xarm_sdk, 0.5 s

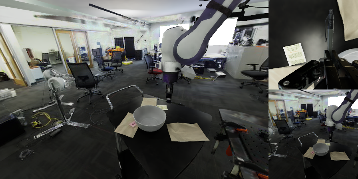R 479 -79 114, -4 -1 -100, -8 100 0, 8. Camera 417 450 420, 42 -81 -42, -90 -44 -5
arm.set_servo_cartesian([479.3, -78.5, 113.9, -179.8, -2.6, -175.4])
arm.set_gripper_position(78)

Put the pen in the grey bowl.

arm.set_servo_cartesian([534.6, -17.9, 135.3, -179.8, 1.3, -175.7])
arm.set_gripper_position(0)
